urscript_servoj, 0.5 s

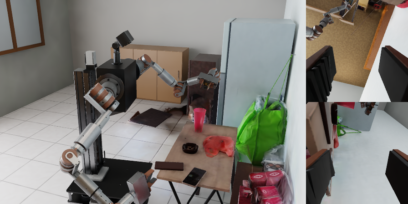R joints -137 40 109 -81 -2 -84 -45, 402 -502 53, 49 84 23, -21 -15 97, 50. L joints -132 -69 100 -73 76 -89 51, 634 197 342, -19 -97 -18, 95 -13 -28, 40. Torso joints 423. Base. Head 0 54. Camera 657 -1788 941, -18 92 -34, 98 19 0
servoj([-2.3892, 0.7040, 1.8969, -1.4123, -0.0433, -1.4687, -0.7811]) # right
rq_move(78) # right
servoj([-2.3049, -1.2115, 1.7460, -1.2774, 1.3201, -1.5543, 0.8840]) # left
rq_move(114) # left
set_torso([0.423])
set_base([0.000, 0.000, 0.0000])
set_head([0.0005, 0.9503])

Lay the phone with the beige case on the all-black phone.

servoj([-2.3837, 0.6776, 1.9181, -1.3974, -0.0582, -1.4807, -0.7442]) # right
rq_move(113) # left
set_base([0.000, 0.000, -0.0003])
set_head([0.0001, 0.9480])
